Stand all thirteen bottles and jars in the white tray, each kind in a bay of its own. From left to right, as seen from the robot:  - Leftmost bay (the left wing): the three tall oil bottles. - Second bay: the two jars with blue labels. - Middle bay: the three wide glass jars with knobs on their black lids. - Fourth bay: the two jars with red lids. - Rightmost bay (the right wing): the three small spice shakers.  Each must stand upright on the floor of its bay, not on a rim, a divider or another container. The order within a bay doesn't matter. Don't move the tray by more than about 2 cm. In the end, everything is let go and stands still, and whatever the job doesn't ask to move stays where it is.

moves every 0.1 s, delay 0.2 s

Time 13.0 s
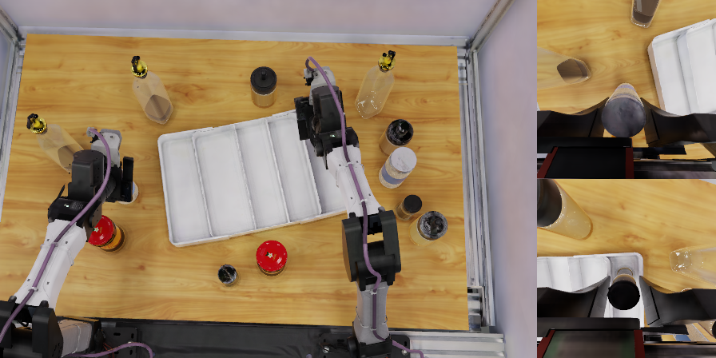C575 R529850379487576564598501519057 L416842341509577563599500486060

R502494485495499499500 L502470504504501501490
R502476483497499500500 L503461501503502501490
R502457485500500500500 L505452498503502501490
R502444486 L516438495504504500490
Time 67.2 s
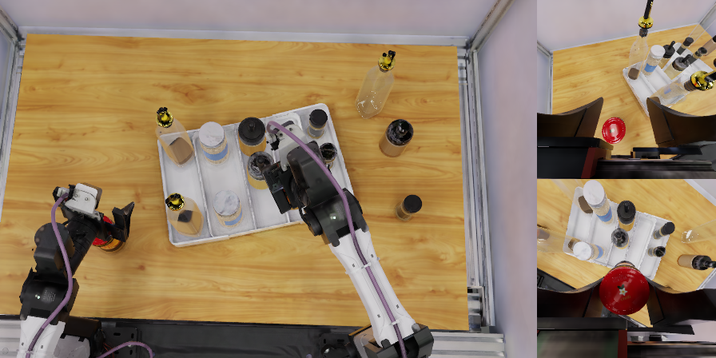C575 R514800333470577556589502545067 L421810322529535589595498470088

R513482565506537503490 L476541465488488504500
R504489554509531505490 L485535475491494504500
R497492548512527506490 L489532482491496503500
R496507534512524504490 L493526488492498503500
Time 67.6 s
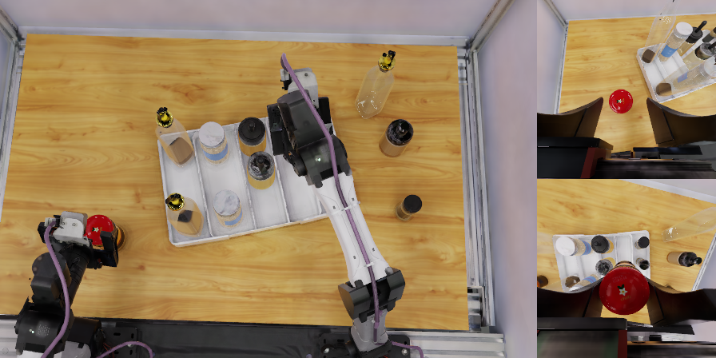C575 R516801357493579561599500511067 L412817310513543589599498486088

R495518527511522503490 L494520493493498502500
R496521516510517502490 L495517496494498502500
R498523508507512501490 L496516497495498502500
R500510508509509501490 L497515497495499502500
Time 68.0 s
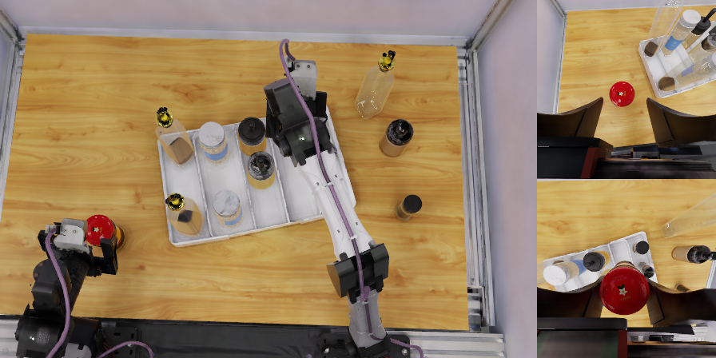C575 R515814364506580559600499491067 L411821307512545588599499487088

R502493511511507501490 L497515497495499502500
R502476516514506502490 L497513498496499502500
R501468517515505502490 L498508499497499501500
R501467515514504502490 L499504500
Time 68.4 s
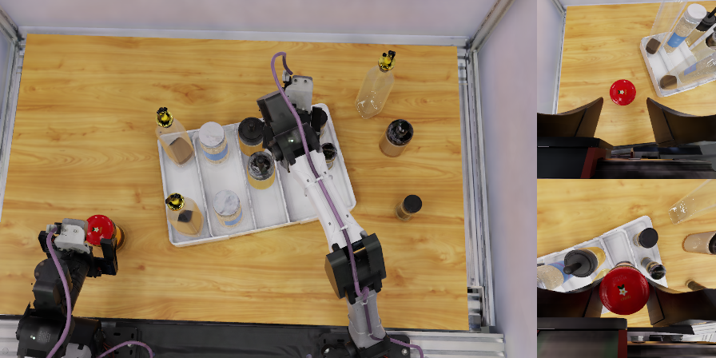C575 R514828361511584553599496485067 L411823306511548587599499488088

R502468512513504501490 L499501500
R503469510512503501490
R503469509511503501490
R503470508511503501490
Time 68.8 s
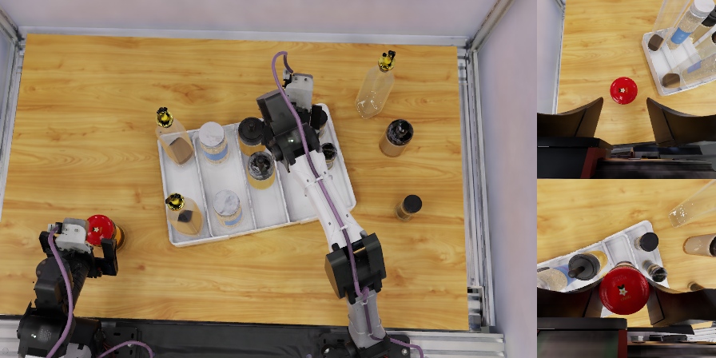C575 R514828363511582556599498484067 L410825306510550586599500489088

R502472506509502501490
R501474504508501502490
R500481502505501502490
R499490502503500501490
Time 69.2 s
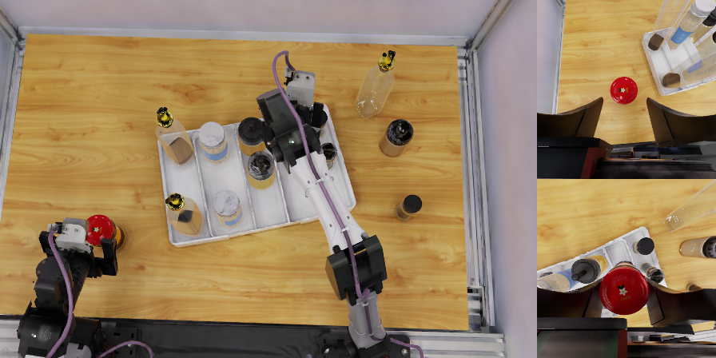C575 R515824365513579560598498482067 L410825306510550586599500489088

R499499502
R498504502
R498504502
R497511501
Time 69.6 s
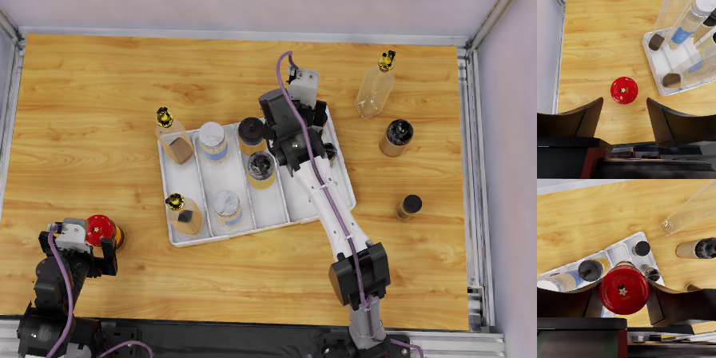C575 R515820365512576564598500481067 L410825306509550586599500489088

R497517501
R496526500
R495535498499499500490
R497540496
R499538497
R500534499500500500490
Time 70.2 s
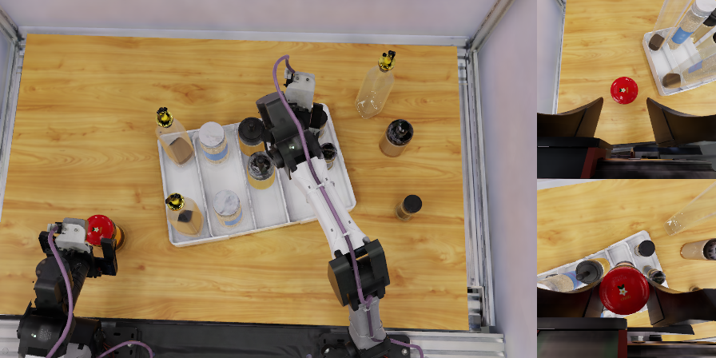C575 R514826365512576563598500482067 L410825306509550586599500489088

R500531500
R500522502
R500519501
R501514501
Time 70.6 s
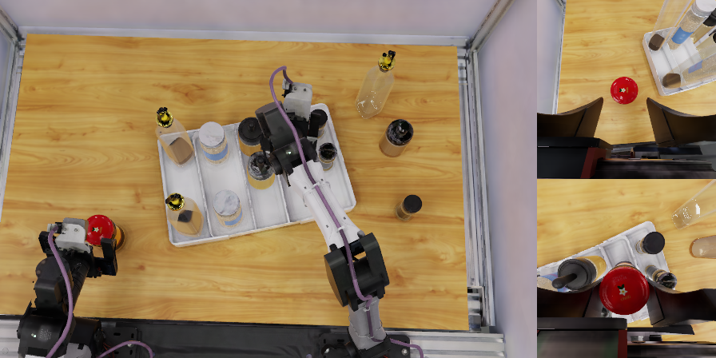C575 R514837364512577562598499482067 L410825306509550586599500489088

R500513501
R501513499
R502515497
R503516496
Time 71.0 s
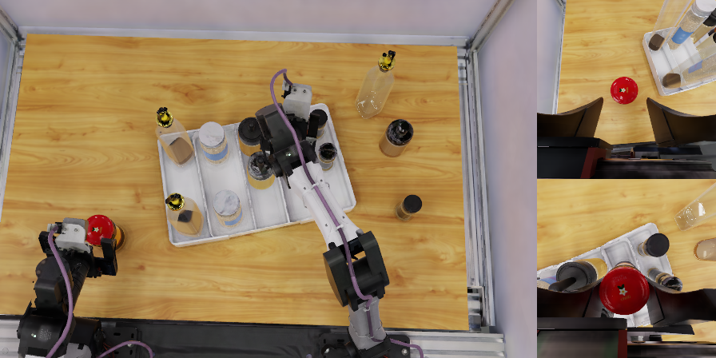C575 R513838365511576565598501482067 L410825306509550586599500489088

R503516495
R503515495
R503514495
R503514495
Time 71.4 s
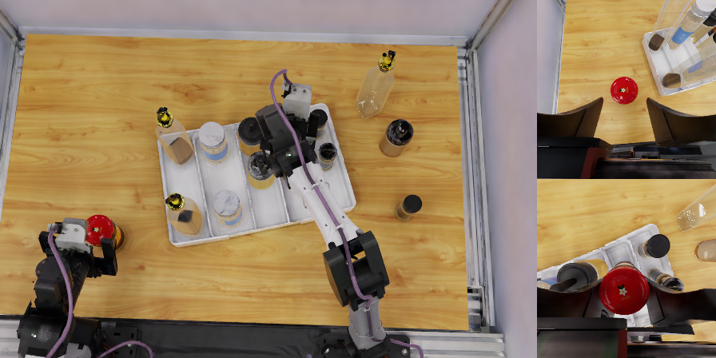C575 R513838365511575565598501482067 L410825306509550586599500489088

R503513495
R502510497498500500517
R501507499499500500517
R501505499499500500515
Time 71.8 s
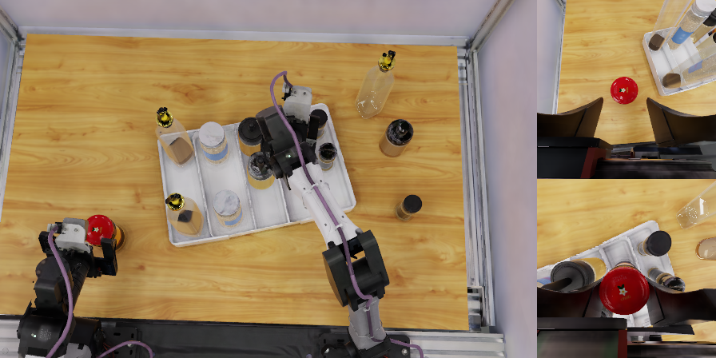C575 R514841364511576564598500482067 L410825306509550586599500489088

R502509493496499499500
R503511490494499499500
R503511490494499499500
R503510490494499499500
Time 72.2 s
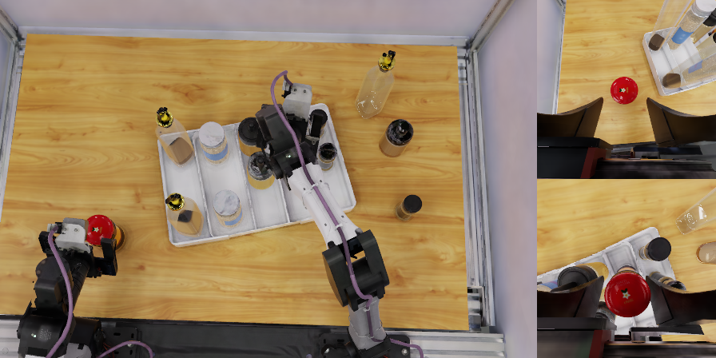C575 R513839367511573567598502482082 L410825306509550586599500489088

R503503487494499498500
R503495485495500498500
R501483482496500499500
R501471482
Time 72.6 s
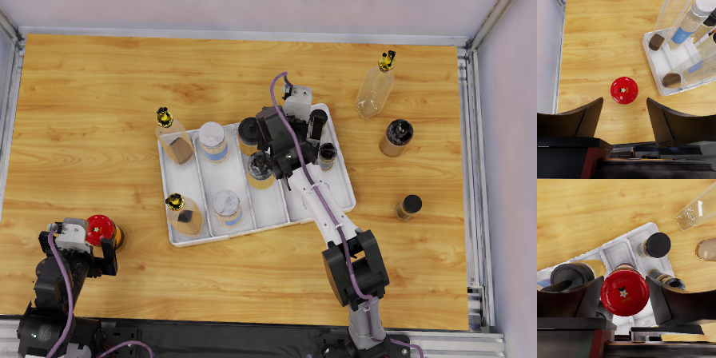C575 R514841365512575564598500482082 L410825306509550586599500489088

R498459482
R496453483501500501500
R499450486
R503450489
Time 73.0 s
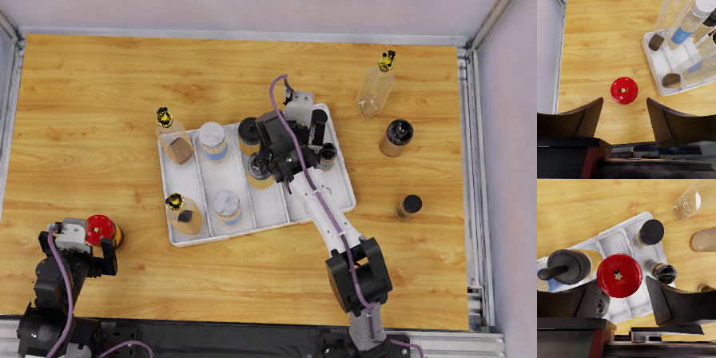C575 R515836359513578561598498482083 L410825306509550586599500489088

R515459485499500500500
R526468480497499500500
R540476473496499501494
R551481469496498502494
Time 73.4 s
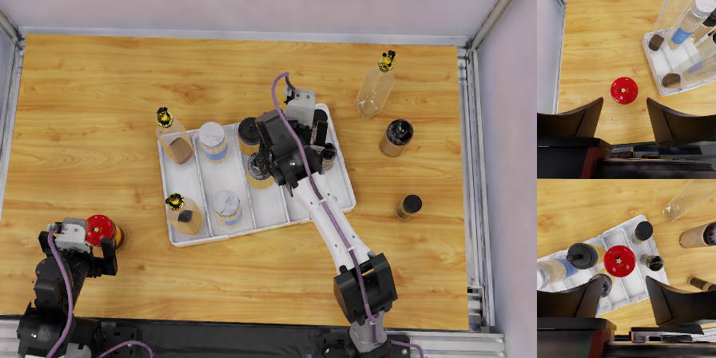C575 R515824355512578561598499482083 L410825306509550586599500489088

R563492466497499502486
R566498468499498502490
R569506470502498501487
R569508474505498501493
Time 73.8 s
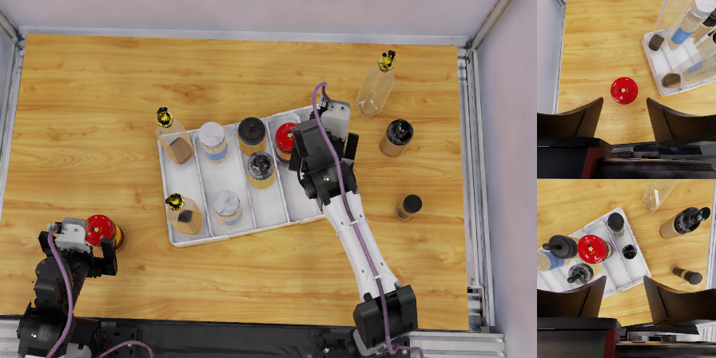C575 R532818344513580559598500478071 L410825306509550586599500489088

R569510478508497499495
R568509482510497498500
R561510486511496497500
R554511488510496497500
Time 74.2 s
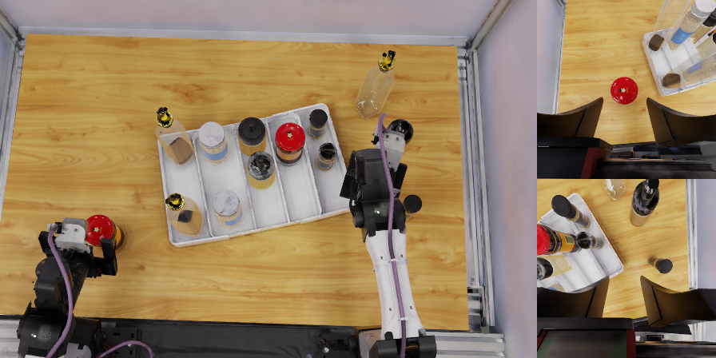C575 R557822331517579558596501471062 L410825306509550586599500489088

R541514489506496499500
R532517489502498500500
R520514495501497501500
R512511498501496501500
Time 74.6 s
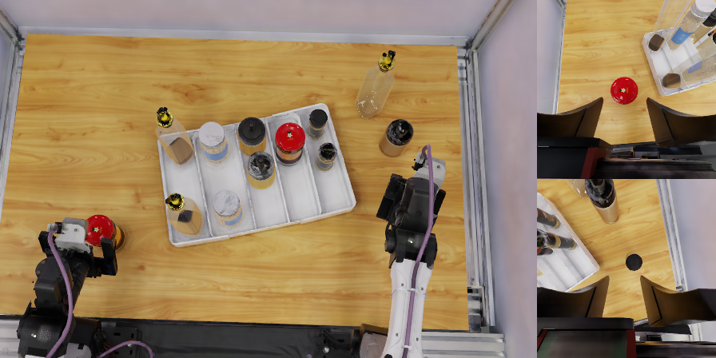C575 R576828322522576561594500466062 L410825306509550586599500489088

R505504504502495501500
R502499507503495500500
R500497509503495500500
R500498508503496500500
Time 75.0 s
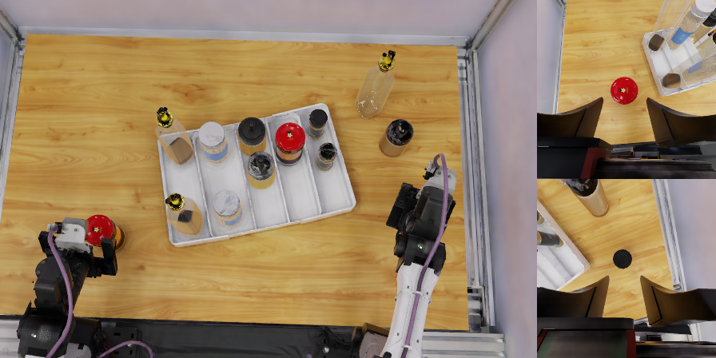C575 R580832318521578559594501465062 L410825306509550586599500489088

R500498508503496500500
R500498508503497500500
R501498507502497500500
R501500504
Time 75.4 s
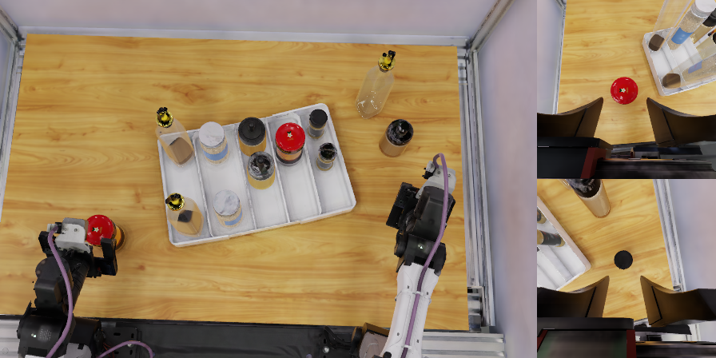C575 R580831319520577560594501467062 L410825306509550586599500489088

R501501502
R500501502
hold
hold
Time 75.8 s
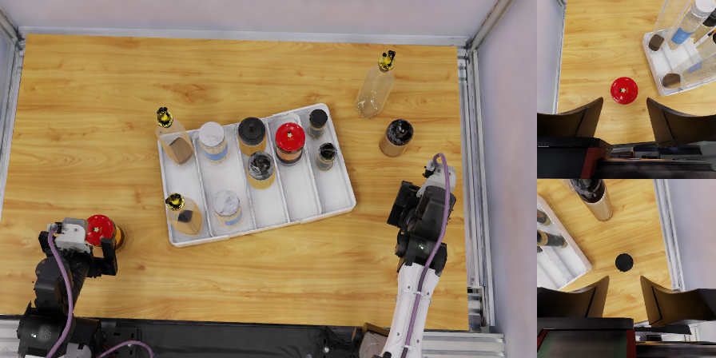C575 R580831320519576562595502469062 L410825306509550586599500489088

hold
hold
hold
hold
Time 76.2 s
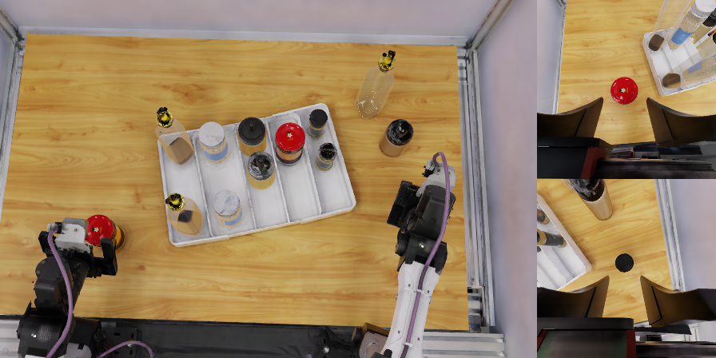C575 R580831321519577562595502469062 L410825306509550586599500489088

R500502504501500499500
R501506509
R501515514502500499500
R502524518
R501530516
R502532514
R503528510
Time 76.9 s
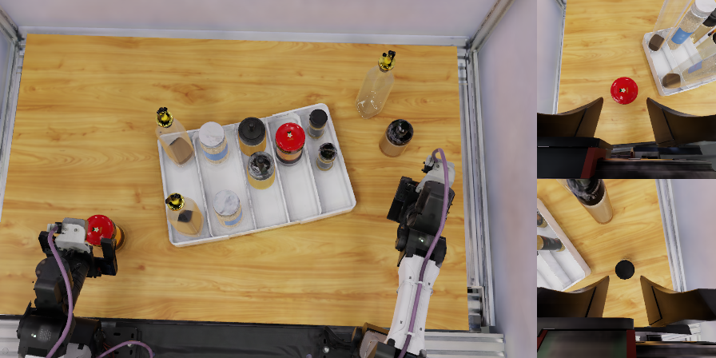C575 R581836324518576562595502470062 L410825306509550586599500489088

R504524508501502500500
R504519506
R504516504
R502512502
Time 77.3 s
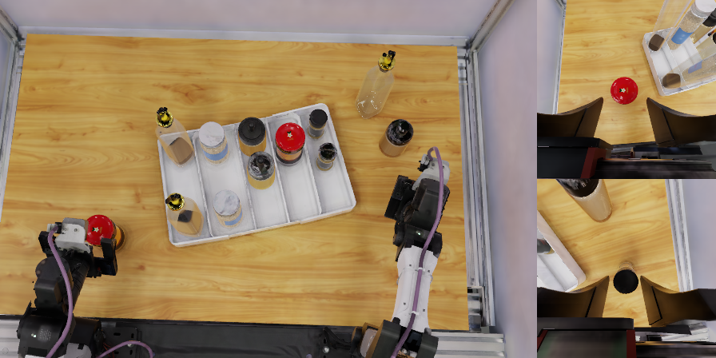C575 R581844327518577561595502470062 L410825306509550586599500489088

R501510501
R501507500
R500506498
R500506496
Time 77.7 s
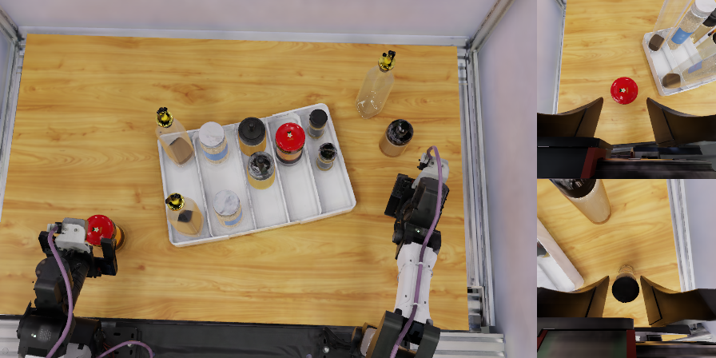C575 R582847329518576562595502470062 L410825306509550586599500489088

R499506496
R499506496
R499505496
R500503498499501500465
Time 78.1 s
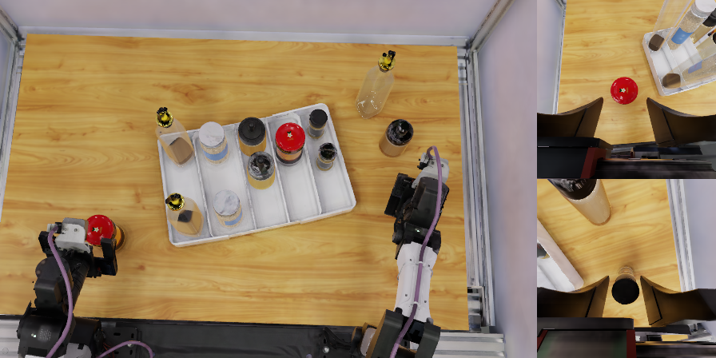C575 R582847329518576563595502470062 L410825306509550586599500489088

R501501499500501500465
R501500500500501500475
R500500500500501500487
R500500500500501500487
